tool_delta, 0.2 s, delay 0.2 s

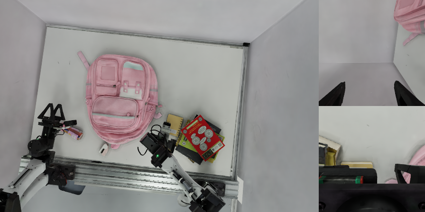R 5 1105 -124, 6 98 21, -96 0 27, 88. L -485 972 39, 20 -2 98, -1 100 2, 78. Camera 1174, -1 100 4, 100 1 0

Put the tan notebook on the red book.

R498499531502495501501 L500495500502500500501
